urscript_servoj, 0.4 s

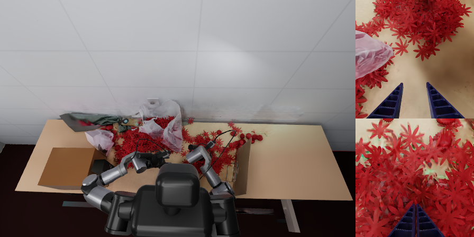R joints -28 -16 26 -100 9 100 -15, 409 -229 65, 38 -40 -83, -71 -70 1, 5. L joints -27 58 -42 -122 59 46 102, 328 55 127, 27 -64 -72, -92 -38 0, 39. Camera -35 -41 1359, 50 3 -87, 3 -100 -2
servoj([-0.4802, -0.2720, 0.4466, -1.7370, 0.1555, 1.7476, -0.2551]) # right
rq_move(243) # right
servoj([-0.4626, 1.0072, -0.7395, -2.1284, 1.0274, 0.8096, 1.7852]) # left
rq_move(159) # left

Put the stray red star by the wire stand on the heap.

servoj([-0.4830, -0.2780, 0.4474, -1.7340, 0.1483, 1.7382, -0.2542]) # right
rq_move(214) # right
rq_move(156) # left
